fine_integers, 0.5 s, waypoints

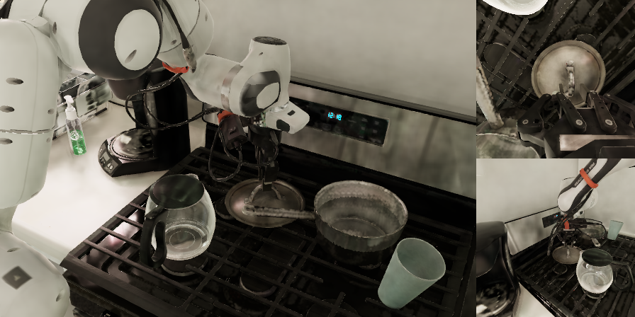R 621 -83 103, 0 0 -100, 78 63 0, 39. Camera -208 -478 778, 72 41 -55, 49 -87 0
62147,-8304,10314,-13569,-28315,-6,3886

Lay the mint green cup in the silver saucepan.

58841,-19569,21328,-16460,-27767,1247,3916
